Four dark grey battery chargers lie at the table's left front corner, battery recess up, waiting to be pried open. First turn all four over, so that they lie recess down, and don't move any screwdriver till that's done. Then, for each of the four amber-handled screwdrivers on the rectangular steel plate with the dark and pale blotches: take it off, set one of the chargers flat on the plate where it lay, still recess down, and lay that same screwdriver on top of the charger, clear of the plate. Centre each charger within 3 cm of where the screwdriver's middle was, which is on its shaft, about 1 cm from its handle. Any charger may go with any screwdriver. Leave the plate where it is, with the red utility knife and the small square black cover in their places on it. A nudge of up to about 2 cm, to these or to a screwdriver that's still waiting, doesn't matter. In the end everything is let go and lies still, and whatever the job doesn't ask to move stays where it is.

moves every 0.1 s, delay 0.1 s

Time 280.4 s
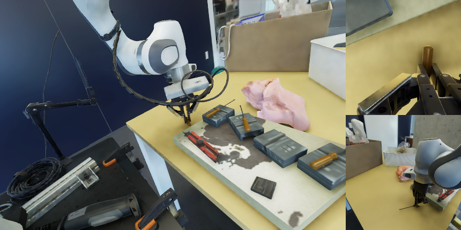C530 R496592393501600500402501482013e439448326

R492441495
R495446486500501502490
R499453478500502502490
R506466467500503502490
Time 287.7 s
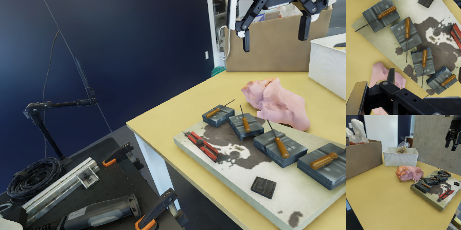C530 R542528333502600501402502517086e431429297

R491498497498503503500
R491498497499503502500
R493497498499503502500
R495497498
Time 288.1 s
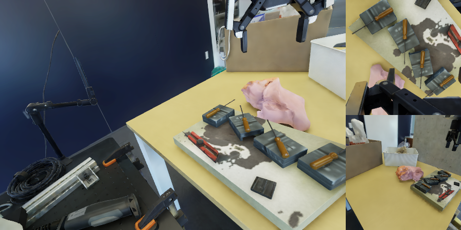C530 R541529332500600501402500519086e431429297

R496497498
R498497499
R500499499
hold
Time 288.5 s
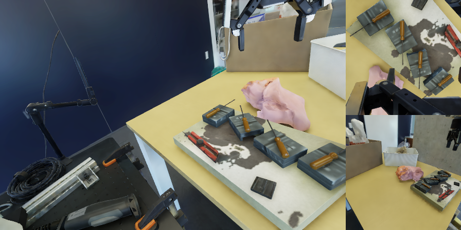C530 R540528332499600500402499520086e430429297

hold
hold
hold
hold
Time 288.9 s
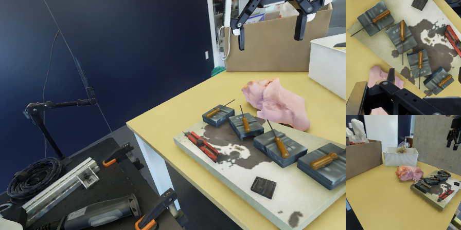C530 R540528332499600500402499521086e430429297

hold
hold
hold
hold
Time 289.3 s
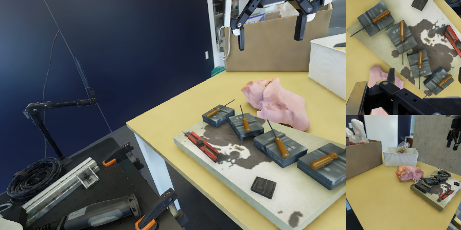C530 R540528332499600500402499520086e430429297

hold
hold
hold
hold
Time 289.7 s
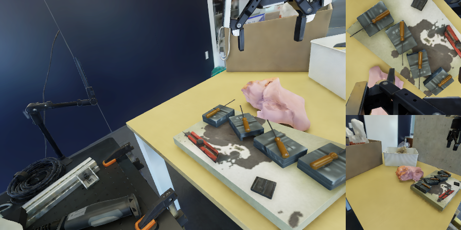C530 R540528332499600500402499520086e430429297

hold
hold
hold
hold
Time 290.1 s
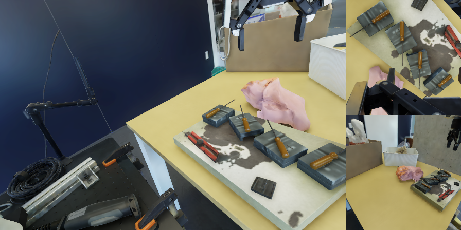C530 R540528332499600500402499520086e430429297

done
